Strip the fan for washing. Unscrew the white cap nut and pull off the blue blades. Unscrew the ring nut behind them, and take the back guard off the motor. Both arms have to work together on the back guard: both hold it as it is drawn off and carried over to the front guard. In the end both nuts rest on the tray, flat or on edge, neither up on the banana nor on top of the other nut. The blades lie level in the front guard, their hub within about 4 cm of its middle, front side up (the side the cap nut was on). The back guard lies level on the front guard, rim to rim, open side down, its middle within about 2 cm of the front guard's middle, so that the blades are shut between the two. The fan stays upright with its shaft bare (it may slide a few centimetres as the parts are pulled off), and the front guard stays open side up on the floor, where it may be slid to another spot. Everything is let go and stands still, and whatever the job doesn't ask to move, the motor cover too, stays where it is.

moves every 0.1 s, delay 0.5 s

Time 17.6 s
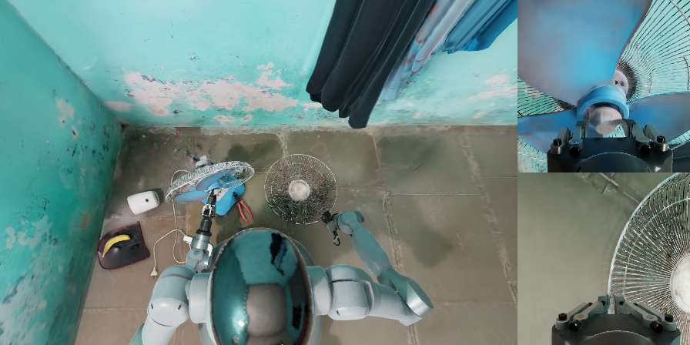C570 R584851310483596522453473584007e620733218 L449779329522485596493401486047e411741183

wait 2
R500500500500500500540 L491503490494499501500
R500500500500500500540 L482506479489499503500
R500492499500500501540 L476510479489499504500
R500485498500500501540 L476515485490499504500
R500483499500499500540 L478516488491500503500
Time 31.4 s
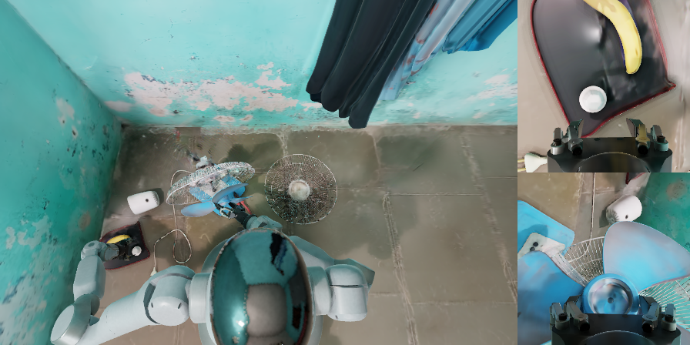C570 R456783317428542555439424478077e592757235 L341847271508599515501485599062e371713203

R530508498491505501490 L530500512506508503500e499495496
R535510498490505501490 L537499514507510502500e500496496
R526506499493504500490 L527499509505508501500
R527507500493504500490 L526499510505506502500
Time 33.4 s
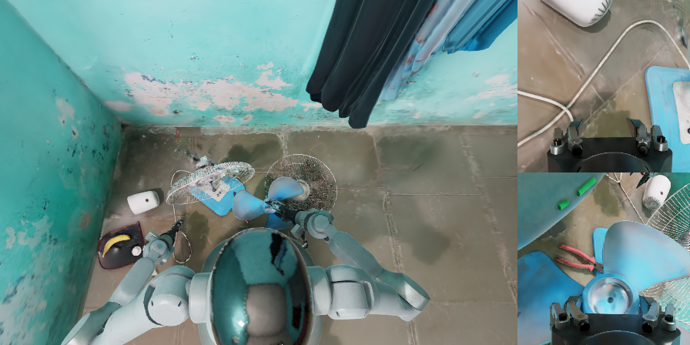C570 R512801316439570538449429549077e620733222 L396841301504587550559458569062e377717195

R525513510491506503490 L527487511505506506500
R530515513490507502490 L534484514506507506500
R522511510493505501490 L524489510504504504500
R520511511494505502490 L524488509504504505500
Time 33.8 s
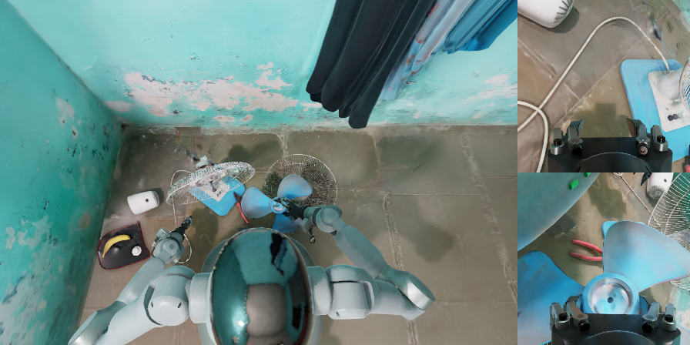C570 R523806318441573533454436561077e622731223 L407837306502583555568458560062e380721195

R521513511491506503490 L524483511505504508500
R527516515490508503490 L532480513506505507500
R518510512494505502490 L523486509504504504500
R517511511494505502490 L521485508503503505500
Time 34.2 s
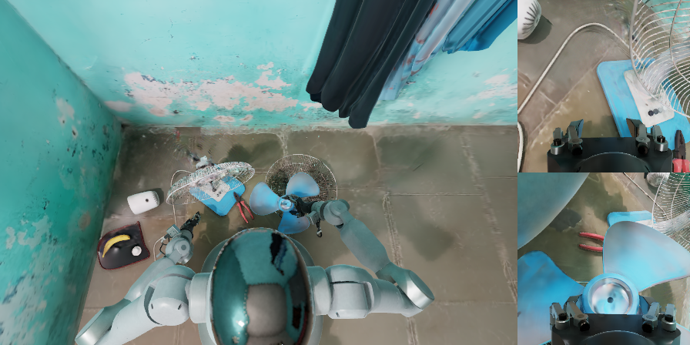C570 R533812322442576528461444573077e622732225 L418832312499579561576461552062e382726197

R516512514492507504490 L521479511504503508500
R521516517490508504490 L529475512505504508500
R514511512493505503490 L520483508504503505500
R512511513494506503490 L519482507503502505500
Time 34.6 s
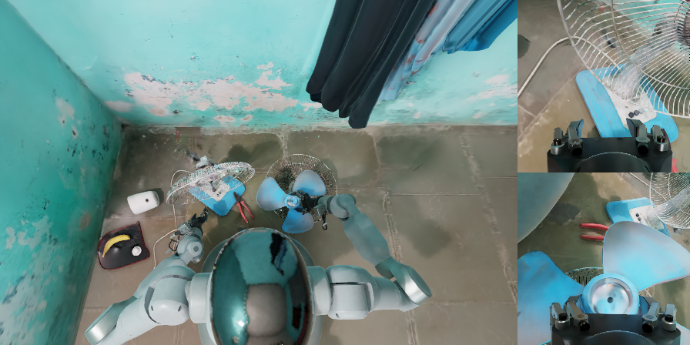C570 R540816326441577524468451581077e621733229 L426825317494575566583467545062e384730199

R512514514492507504490 L517476509504501509500
R515516518491508504490 L524470512505502509500
R510511513494506503490 L517481507503502506500
R508511513494506503490 L514479507503501506500
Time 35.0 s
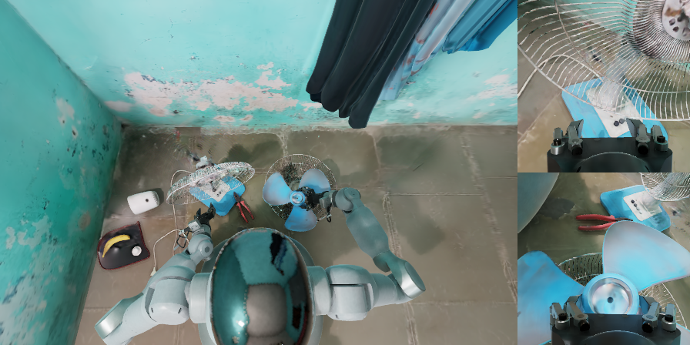C570 R547821332440578520477460589077e619736233 L433817322489570571588474540062e388735202

R508513515492507504490 L513473508503500509500
R510514520491509504490 L518467510504500509500
R506511513494507503490 L512478507503500506500
R503512513494507504490 L509478506503499506500
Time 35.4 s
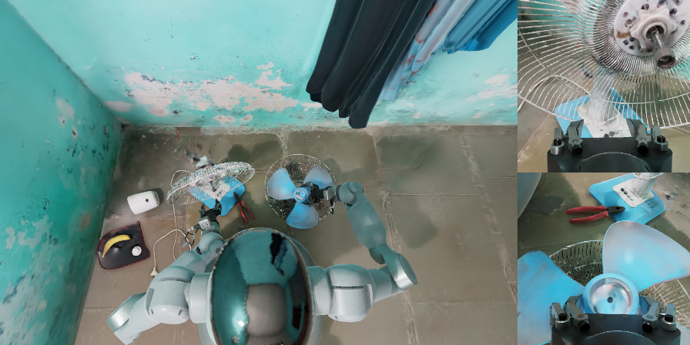C570 R553826338439578518487468594077e615740240 L440807326482564574592484537062e393742205

R503513514493507504490 L506474507503499509500e524515500
R503512516493507504490 L509474508503499507500e527514497
R501511511494506504490 L504481505503499506500
R500507506496504502490 L503489504502500503500
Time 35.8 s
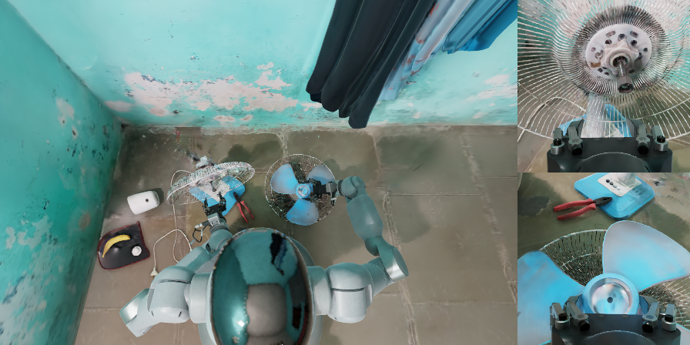C570 R557831345438577516498479598077e610743248 L445795330473558577593494536062e401748208

R499508505496503502490 L502492504501500503500e517506493
R499508506495504503490 L500491505501499504500e520507490
R498508505495504503490 L499495503
R498507504496503502490 L498496504500500502500
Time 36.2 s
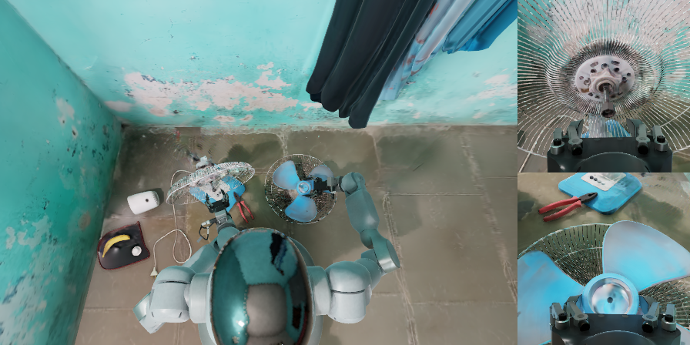C570 R558835349437576515507487599077e606745253 L446786333466551579592503538062e408753209

R497506504497503502490 L499494504501500503500
R497506504497503502490 L499494504e513504494
R498506503497503502490 L501496503501500502500e515504492
R498505504497502502490 L499497502
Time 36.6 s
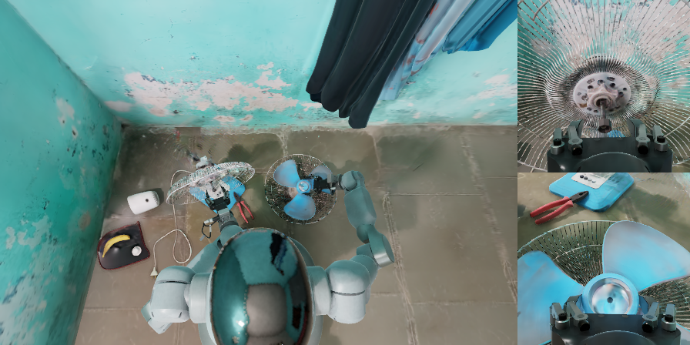C570 R559839352436576513513493599077e603746258 L447782335463548580592507539062e414755208

R498503502498501502490
R497500501
R497500500
R498499500
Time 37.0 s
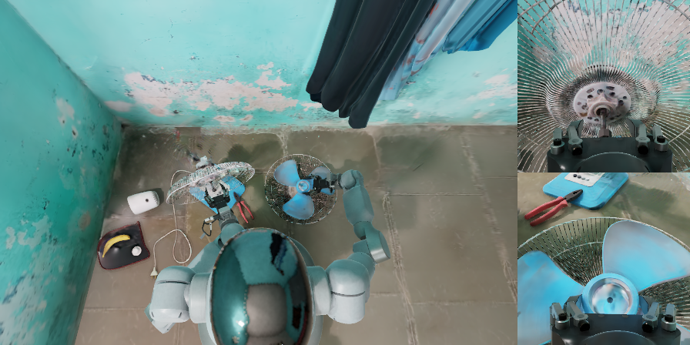C570 R559842353435575513517498599077e600746261 L446779337461545580592510539062e416756208

R498499500
R498499500
hold
hold
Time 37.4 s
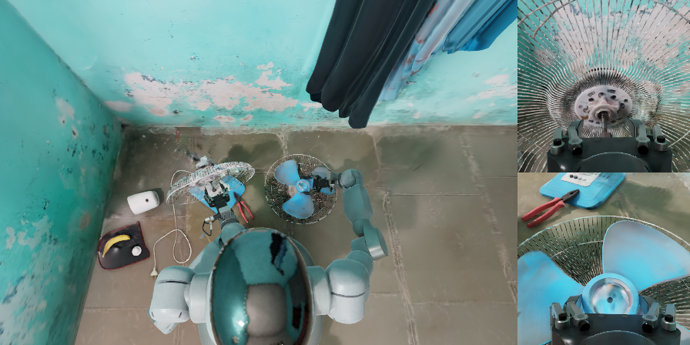C570 R559843354435575512519501598077e599746263 L446778337460545580591511539062e418757208

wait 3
R500506501 L498501504
R499512501 L496501508
R499517499 L494500509
R500518497 L494500509
R500516498 L494501509
R500514498 L495501508
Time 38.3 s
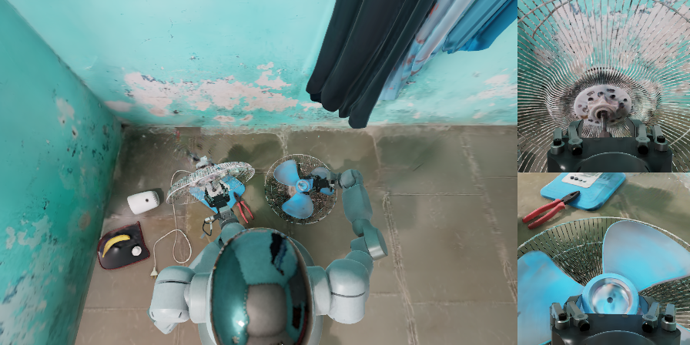C570 R558843354434574512519500598077e598747264 L446779338461545580591511539062e418757208

R500511499 L496501506
R501507499 L497500503
R500506499 L498499501
R500508499
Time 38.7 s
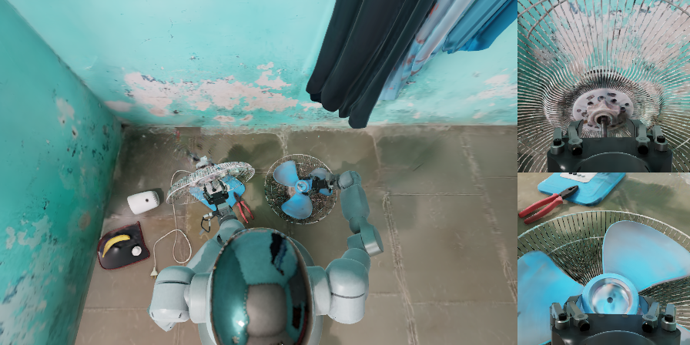C570 R558848354434574512519500598077e596747267 L444779341461545580591510539062e418757210

R500509498
R501509498
R501507499
R500504499
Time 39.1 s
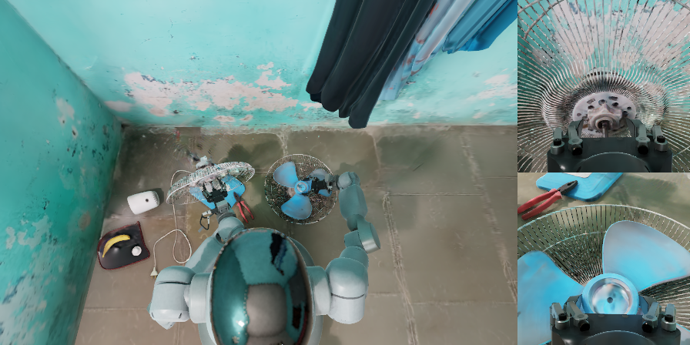C570 R558852354434574512519501598077e593747270 L443779343460545580591511539062e417757211

R500502499
R501501499
R501501499
R500502499
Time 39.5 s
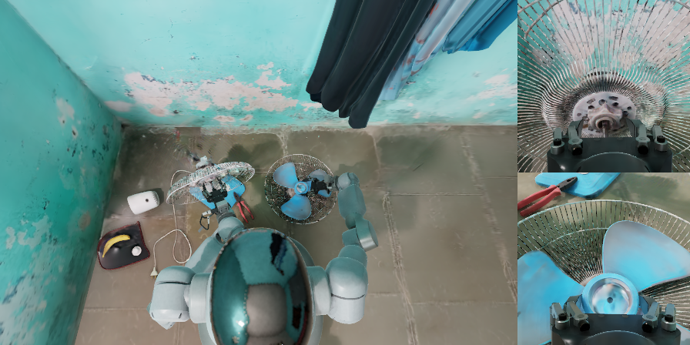C570 R558854354434574512519501598077e592747271 L443779343460545580591511539062e417757211

R500501499
hold
hold
hold
hold
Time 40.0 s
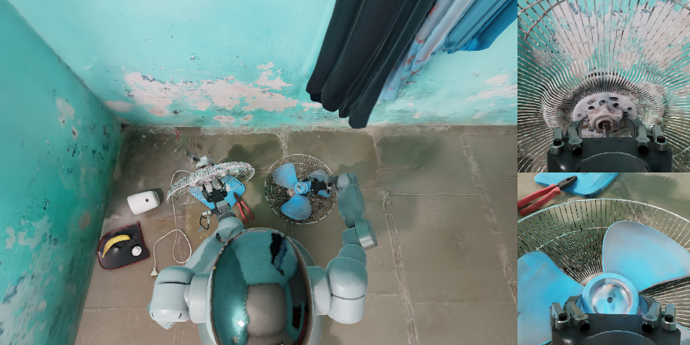C570 R558855354434574512519501598077e591747272 L443779343460545580591511539062e417757211

R501500499500500500514 L500500500500500499492
R501500500500500500513 L500500500500500499492
R501500500500500500511 L500500500501500500484
L500501499500500500484
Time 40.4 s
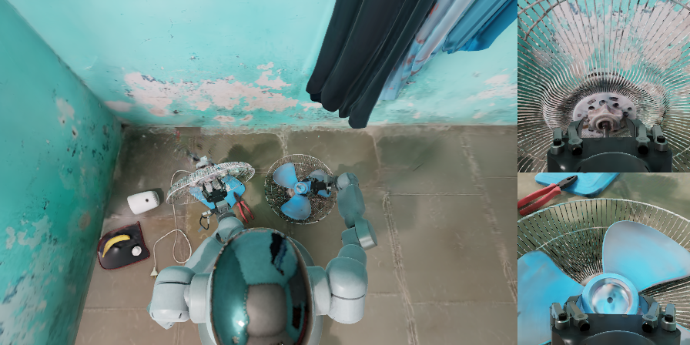C570 R558855354434574512518501598077e591747272 L443779343460545580591511539062e417757211

R503493499 L500501499500500500484
R504485498 L500500500500500500484
R506480500 L500500500503500492484
R506479501 L500500500506501485484
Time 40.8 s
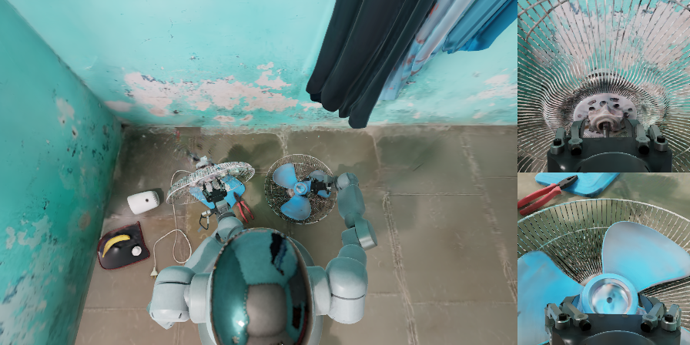C570 R558855354434574512518501598089e592747271 L443779343461545580591510539052e417757211

R502473502502495499500 L500500500507502482492
R499467503503491498500 L500500500506502482492
R492464507506488497500 L500500500506502483492
R488466508507486496500 L500499500507502483490
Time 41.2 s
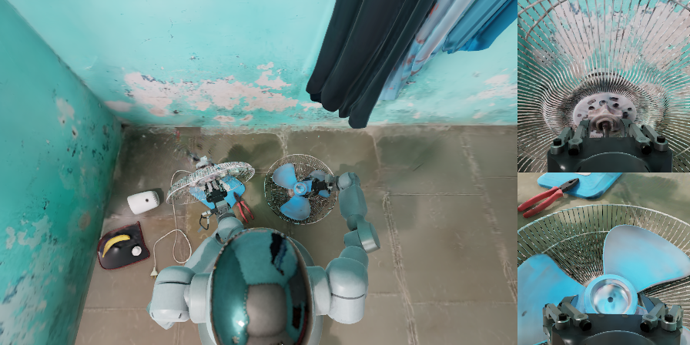C570 R559851353434574511518501598089e594747269 L443779343462545581592508539039e416757210

R490480506504491497500 L499500500504501490490
R486483508505492497500 L499500500503501491490
R481482508507490496500e507492505 L500500500505502486490
R483483509506492498500e508491505 L499500500504502490490
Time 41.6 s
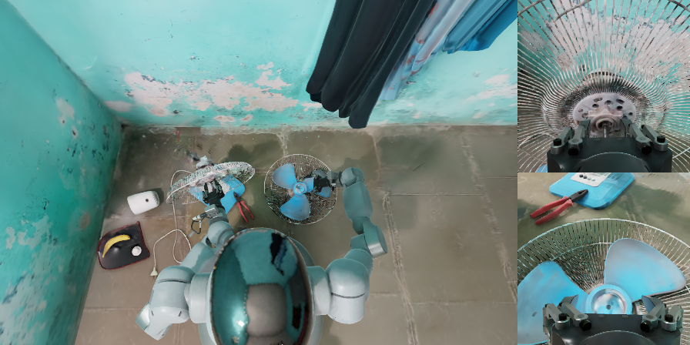C570 R559840354434575508510498599089e599745266 L443779343475544586591480537039e411752204

R483487508505492498500 L499500499504501491490
R477487509507491497500 L500500500505501487490
R475485512507492498500 L499500500504501490490
R473486511506492498500 L499500500504501491490
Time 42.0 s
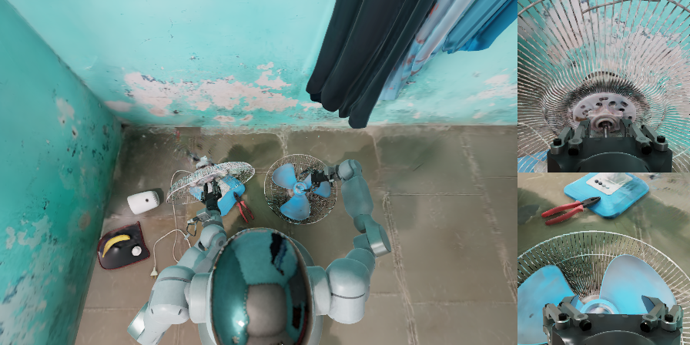C570 R553831357437577505495490599089e601743267 L443779343485541590586461532039e407748198

R472486513506492497500 L499500500505501488490
R470486513506493498500 L499500500504501489490
R470485513506493498500e496494514 L499500500504501489490
R470485513505492498500e495493517 L499500500505501488490
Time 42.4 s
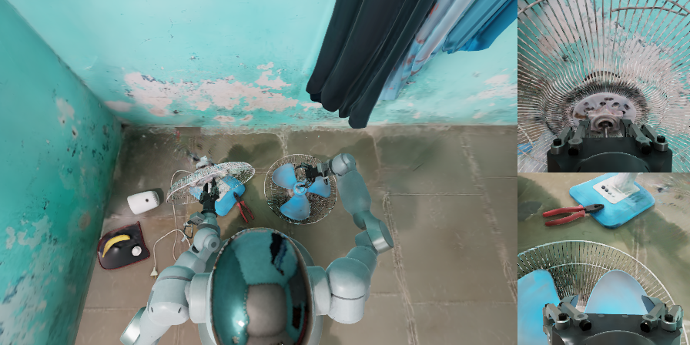C570 R544824361439579505482480596089e602741270 L443779343494536593578444527039e404744193

R473485511505492498500 L499500499504501490490
R473485510504493498500 L499500500504501489490
R471482511503492498500 L499500500505501487490
R473482512503493499500 L499500500505501489490
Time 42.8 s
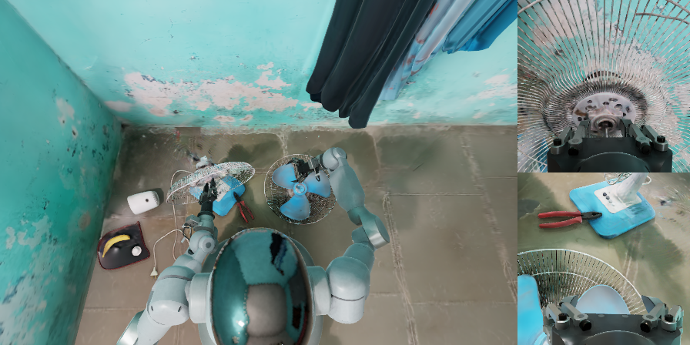C570 R536819365441581506473474593089e599741274 L443778343500530595569431522039e404742191

R475481510503493498500 L499500500505501489490
R476479508501492497500e492487522 L499500500505501488490
R476477509501493499500e493485522 L499500500504501490490
R479478506500493498500 L499500500504501489490
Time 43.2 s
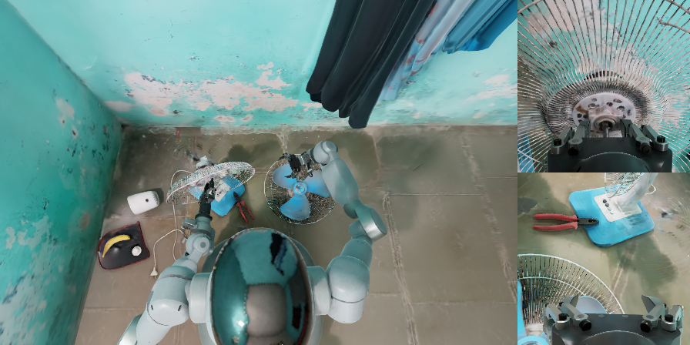C570 R526813370443582505463469588089e596738280 L443778343507523597556419515039e404740188

R481477503498493497500 L499500500505501487490
R479474506499493499500 L499500501505501489490
R481473503498493499500e493477523 L498500501504501489490
R483472498496492497500e494472525 L499500501505501487490
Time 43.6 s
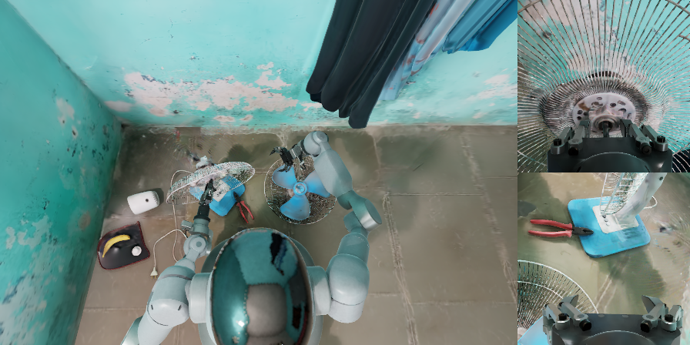C570 R516804374445583502453467582089e592735288 L443778343512514598542409508039e406741187

R487475500498493496500 L499500501505500489490
R485477495496493497500 L498500501504500489490
R484473489494492497500 L499500501505501488490
R484473493496492498500e493467521 L499500501505501490490
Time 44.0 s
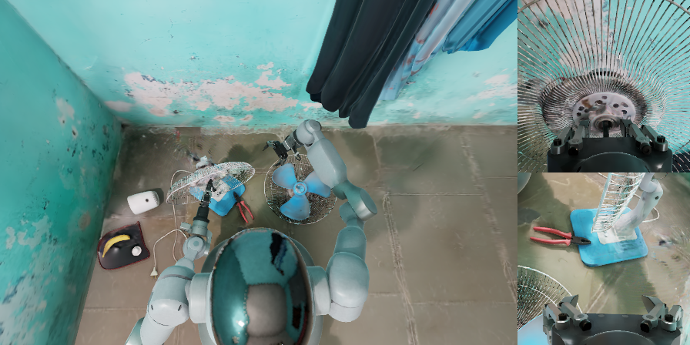C570 R508794375447585495445470578089e587729296 L444778343515504599526403500039e408742187

R485483488496492497500e497466517 L499500499502500494490
R489494482496493496500 L500500497
R487496482496494497500 L501500497
R489496486497495498500e496480509 L500500497
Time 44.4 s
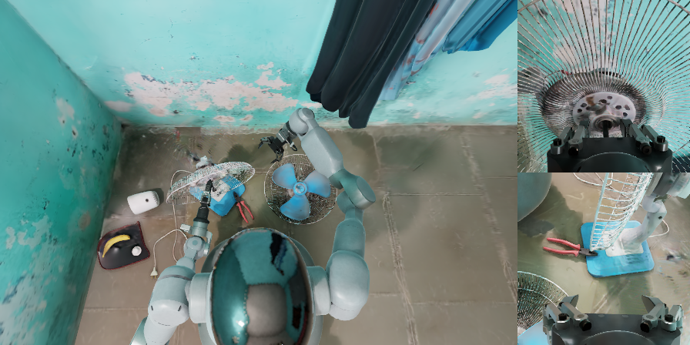C570 R503783373453587485435477573089e583719305 L444778342517494598508401493039e412744188

R491500490499496498500 L500500497
R494506491500497498500 L500500497
R492505492 L501500498
R493504494500498499500e500485504 L501500498
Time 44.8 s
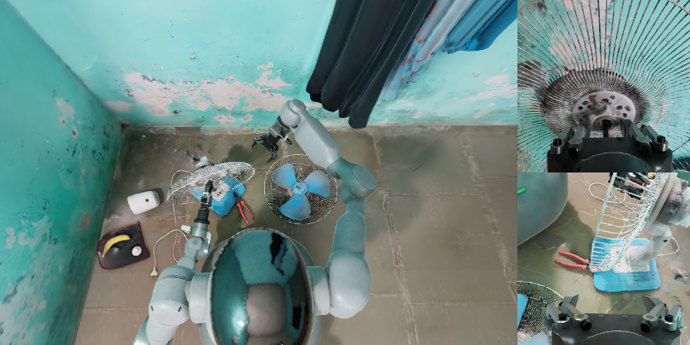C570 R497775367457587475427483567089e581708311 L444778342517490598501401490039e414746188

R494503494e500481506 L501499498
R498505494 L502500497
R497506493499498499500 L502499498
R497503495e499487504 L501500498
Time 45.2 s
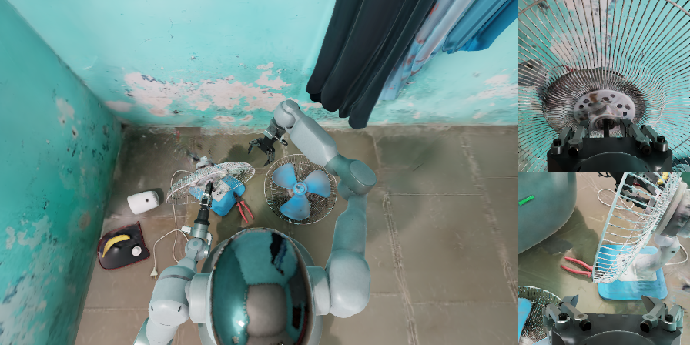C570 R494775363460587472424486564089e580704313 L444778341517490598501401490039e414745187

R496502497e499487503
R502502500
hold
hold
